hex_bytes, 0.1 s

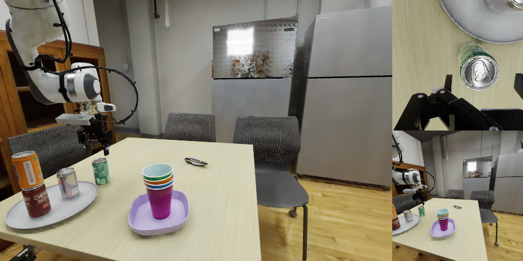R -406 287 725, 0 100 0, -97 0 23, 78. Camera 420, -1 26 96, 100 3 0

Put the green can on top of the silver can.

7FF7FA8738008008001A1
